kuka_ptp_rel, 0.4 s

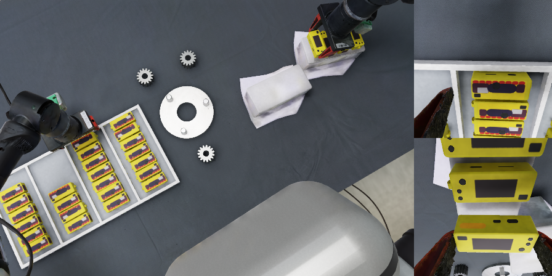R joints 26 106 -72 0 -65 141, 387 -411 110, 7 25 -96, -95 31 1, 60. L joints -26 158 -104 14 80 -52, 514 180 49, 0 1 -100, -6 -100 -1, 86. Camera 217 8 919, 15 -10 -98, -55 -84 0

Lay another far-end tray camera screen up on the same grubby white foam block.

R: PTP_REL {A1 -2.02, A2 0.67, A3 -1.01, A4 -0.93, A5 1.67, A6 -0.41}
R: GRIP(47.0)
L: PTP_REL {A1 1.53, A2 0.39, A3 -1.52, A4 1.08, A5 -1.19, A6 0.85}
L: GRIP(86.4)
